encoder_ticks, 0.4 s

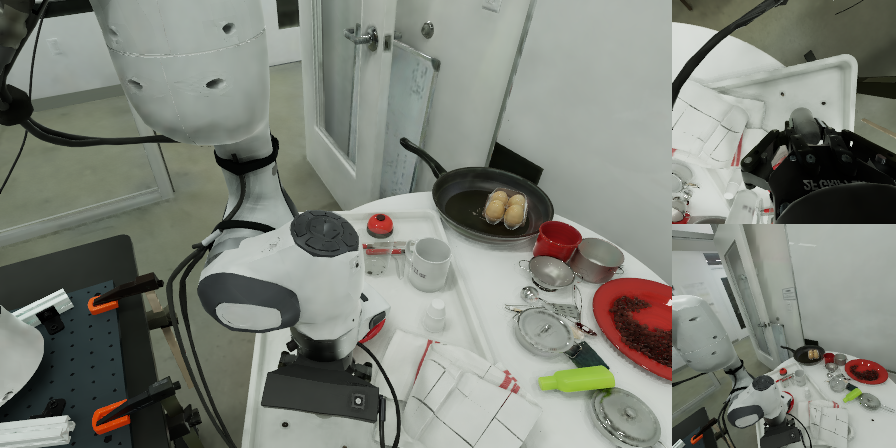R joints -21 40 -1 -139 8 178 -83, 404 -173 101, -1 1 -100, -81 58 1, 36. Camera 280 -451 710, 35 68 -65, 89 -46 0
1814,2498,2037,468,2138,4072,1100,36

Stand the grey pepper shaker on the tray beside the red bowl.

1822,2486,2035,458,2139,4076,1106,0
